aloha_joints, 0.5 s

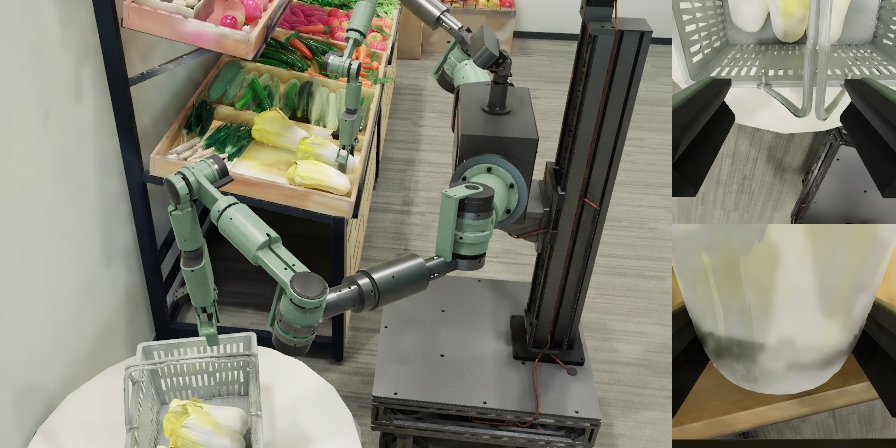R joints 27 44 -44 -116 93 55 90, 353 -425 276, 9 -9 -99, -21 -97 7, 60. L joints -1 30 -19 -82 -101 107 -55, 498 529 422, -9 -2 -100, 26 -97 0, 52. Camera 109 1551 1407, 11 -82 -56, -99 -14 0
[-0.023, 0.530, -0.327, -1.426, -1.766, 1.860, -0.951, 0.69, 0.464, 0.764, -0.760, -2.030, 1.618, 0.959, 1.576, 0.79]

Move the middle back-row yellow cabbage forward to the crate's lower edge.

[-0.021, 0.522, -0.329, -1.429, -1.767, 1.858, -0.955, 0.70, 0.461, 0.774, -0.759, -2.021, 1.630, 0.964, 1.569, 1.00]
